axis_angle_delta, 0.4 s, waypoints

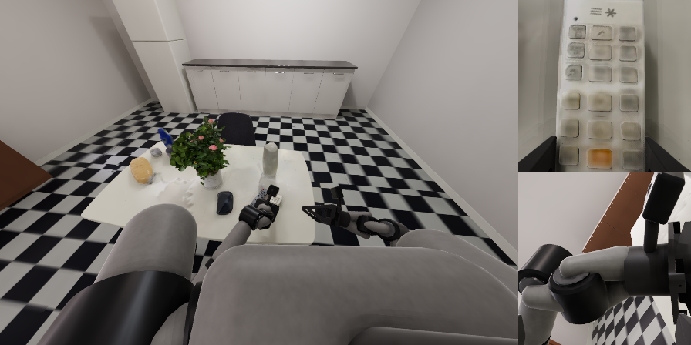R 340 -112 169, 23 97 11, 52 -3 -86, 72. L 430 12 31, 60 -32 -73, -48 -87 -1, 42. Base. Camera 63 59 637, 70 1 -71, 2 -100 0

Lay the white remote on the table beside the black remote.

right position: 0.0 0.0 0.0; rotation: 0.37 -0.69 0.62 0.1; gripper: 7.2
left position: 0.3 0.0 -0.7; rotation: -0.06 -1.00 -0.01 0.5; gripper: 0.0
base: 0.0 0.0 0.0
